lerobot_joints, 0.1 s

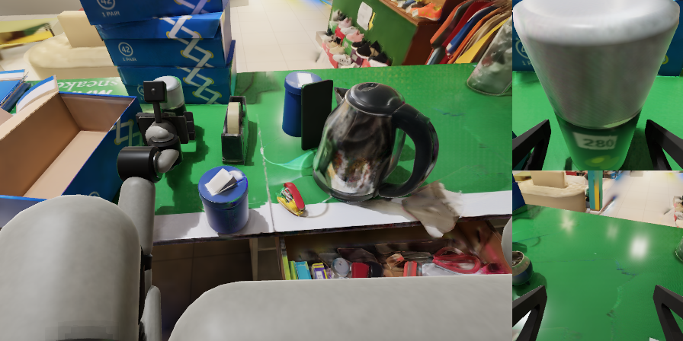R joints 15 58 71 -101 39 44 -75, 444 -554 239, 88 38 -30, 39 -92 -2, 89. L joints 10 17 9 -132 18 44 3, 603 261 60, 96 2 -28, 2 -100 -1, 79. Torso joints 709. Base. Camera 63 63 445, 67 -2 -74, -3 -100 0
{"right_j1.pos": 15.3, "right_j2.pos": 57.9, "right_j3.pos": 71.5, "right_j4.pos": -100.9, "right_j5.pos": 39.1, "right_j6.pos": 44.4, "right_j7.pos": -75.2, "right_grip.pos": 99, "left_j1.pos": 10.2, "left_j2.pos": 17.0, "left_j3.pos": 8.5, "left_j4.pos": -131.7, "left_j5.pos": 17.6, "left_j6.pos": 43.7, "left_j7.pos": 3.1, "left_grip.pos": 88, "t1.pos": 709.3, "forward.pos": 0.0, "left.pos": 0.0, "turn_left.pos": 0.0}

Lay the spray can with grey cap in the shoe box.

{"right_j1.pos": 15.3, "right_j2.pos": 57.9, "right_j3.pos": 71.5, "right_j4.pos": -100.9, "right_j5.pos": 39.1, "right_j6.pos": 44.4, "right_j7.pos": -75.2, "right_grip.pos": 99, "left_j1.pos": 9.7, "left_j2.pos": 15.1, "left_j3.pos": 8.5, "left_j4.pos": -130.8, "left_j5.pos": 15.8, "left_j6.pos": 43.8, "left_j7.pos": 1.7, "left_grip.pos": 89, "t1.pos": 709.3, "forward.pos": -0.1, "left.pos": 0.0, "turn_left.pos": 0.0}
